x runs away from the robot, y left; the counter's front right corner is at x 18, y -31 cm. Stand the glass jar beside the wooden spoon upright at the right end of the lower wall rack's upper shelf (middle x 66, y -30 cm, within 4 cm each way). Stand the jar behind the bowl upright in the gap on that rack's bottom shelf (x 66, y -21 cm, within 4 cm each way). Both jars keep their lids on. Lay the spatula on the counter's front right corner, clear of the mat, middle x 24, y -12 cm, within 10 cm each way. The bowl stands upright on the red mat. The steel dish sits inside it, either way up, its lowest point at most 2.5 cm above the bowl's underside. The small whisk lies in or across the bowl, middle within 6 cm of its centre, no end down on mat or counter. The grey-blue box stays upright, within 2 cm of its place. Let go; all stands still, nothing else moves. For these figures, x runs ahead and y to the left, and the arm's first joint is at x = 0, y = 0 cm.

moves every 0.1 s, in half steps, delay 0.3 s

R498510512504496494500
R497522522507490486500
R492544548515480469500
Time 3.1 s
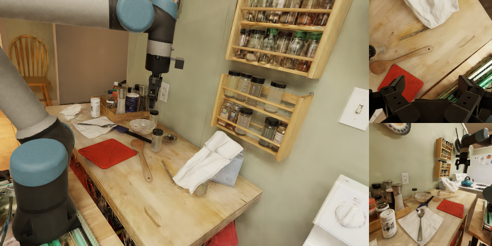C522 R483559417499600498504498400085

R491560564518472459500
R485574581522466451500
R485578583522464451500
R483580585524464449500
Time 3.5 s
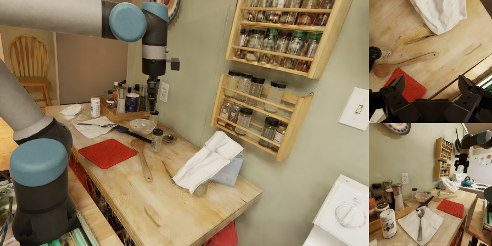C522 R483563422512599505511503401085

R483580585524464449500
R483580585524464449500
R483582583522464449500
R485576577520466453500
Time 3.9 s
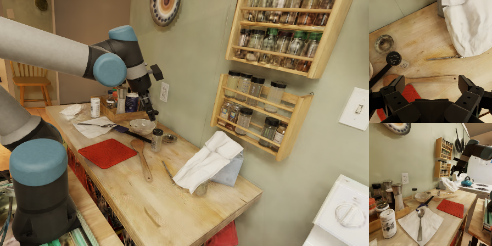C522 R481576438539589525535510407085

R486556551513476467500
R488552549513478471500
R489538532509486480500
R486552543511480474500
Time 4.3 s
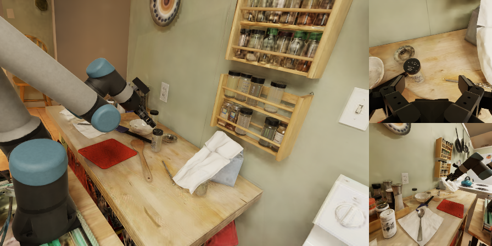C522 R479589452556568546557509418085

R486548547513478469500
R488550545511480472500
R489538532509486480500
R492516512504494492500
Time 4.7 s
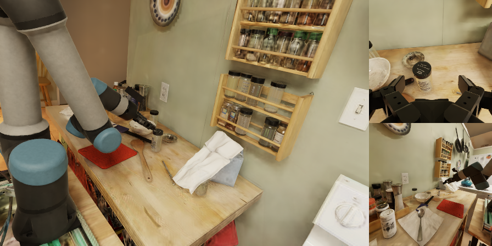C522 R478595460561554558567505426085

R494510504
hold
hold
hold
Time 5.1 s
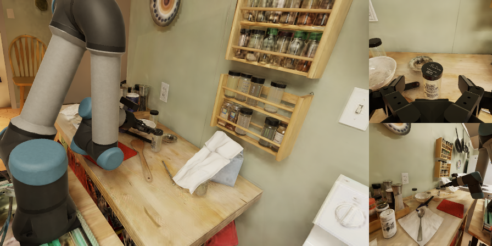C522 R476601466562544565573500431085

R508510508498500500485
R519518515500500500485
R535528531500500500486
R542534538
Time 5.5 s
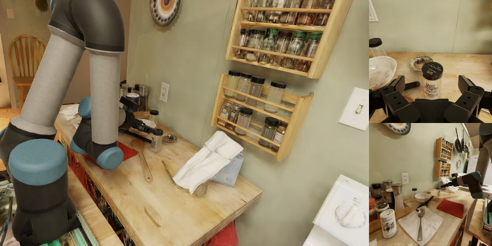C522 R476601466562544565573500431085

R542532542
R535528535
R527518527
R523516521
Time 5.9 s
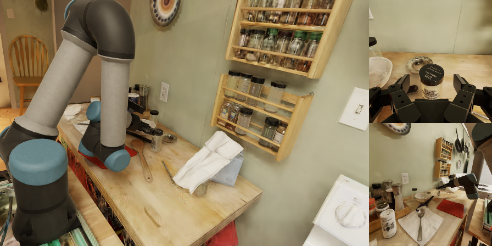C522 R482606471562544565573500431070

R512508512500500500460
R506502506500500500460
R502498500500500500460
R502500500498500500460
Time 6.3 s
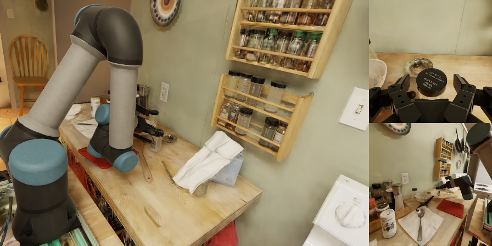C522 R487609476562544566573500431069

R502500500498500500460
R500500500500500500460
R500500500500500502460
R500482500
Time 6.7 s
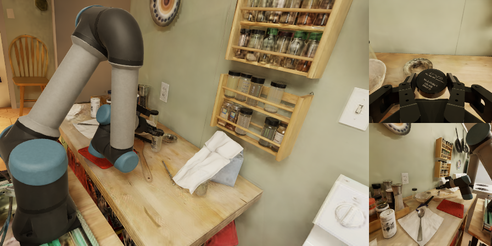C522 R487609476562544565573500432048

R500462500
R504420498
R506394496502500498490
R525374475504502496490
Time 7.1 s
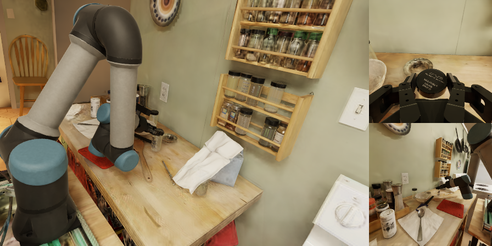C522 R487608476561545565573500432048

R542376458508504494490
R568384437510504492490
R577392429510504490490
R587404418510504488490
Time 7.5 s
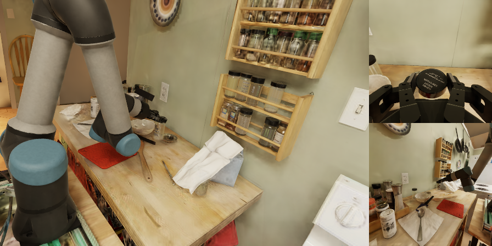C522 R490589474562543566573500431048

R589410416510504490490
R595422412510504490490
R596424410510504490490
R600432410510504490490
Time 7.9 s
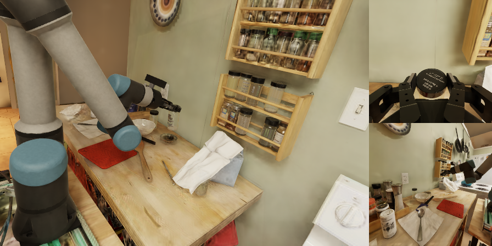C522 R504570461566535566571500429048

R602432408510502490490
R604438408510502490490
R606440406510502490490
R606444406508502492490
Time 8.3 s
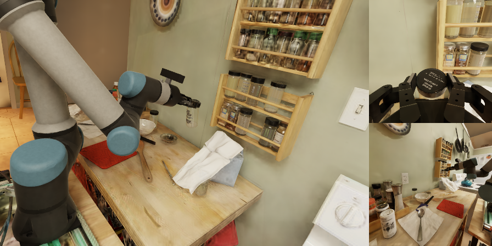C522 R521557445570527567569500428048

R606444404508502492490
R606444406508502490490
R606444406510502490490
R593452416508502492490
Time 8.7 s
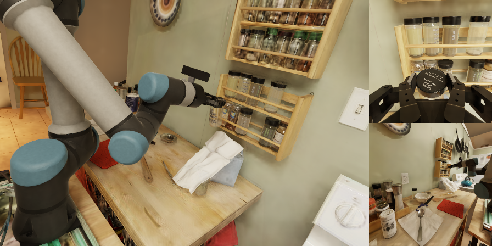C522 R540547428572519567568500427048

R581458427506502494490
R556472450
R543478464504500496490
R519490483
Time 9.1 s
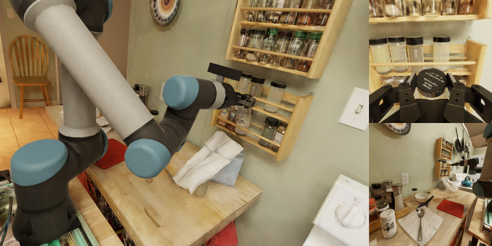C522 R558538412573512567567500426048

R510496492
hold
hold
hold
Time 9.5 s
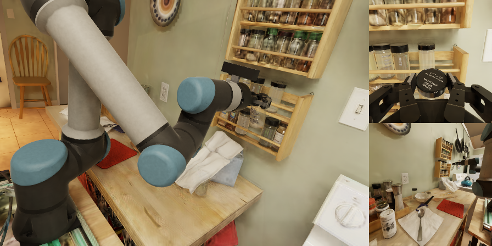C522 R565534407574509567567500426048

hold
R510482494504500496490
R521466487510500490490
R541438476517500479490
R551426472523500475490
R555424482523500475490
R552436494519500481490
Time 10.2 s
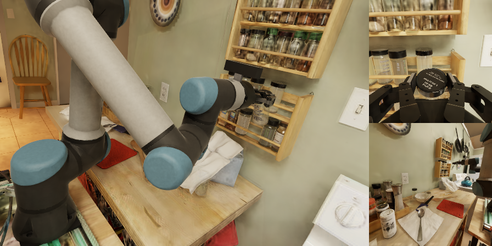C522 R567530405574503567567500426048

R547450516512500488490
R543458526508500492490
R537478535
R535492531
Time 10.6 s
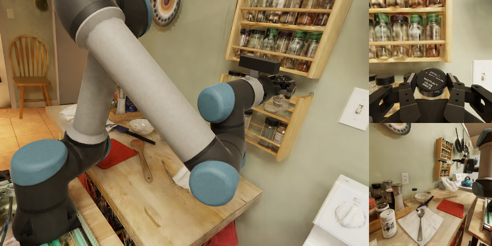C522 R576518402573484566567500426048

R529510525498500504490
R525518523494498506490
R523520521488496508490
R523518521484492509490
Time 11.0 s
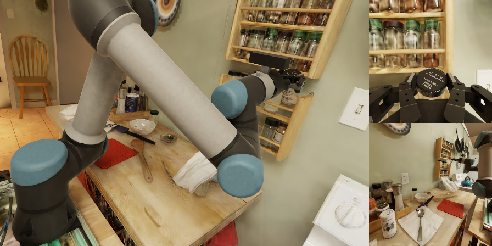C522 R583514408573481566567500426048

R523514521480492513490
R521510523479490515490
R519508523477490517490
R517506521477488515490
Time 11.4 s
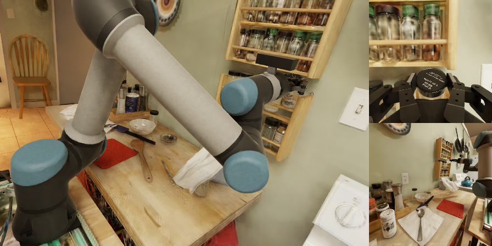C522 R587518411572490569569499428048

R513506520477488515490
R513504520477486515490
R513508518479486515490
R513510518479484515490
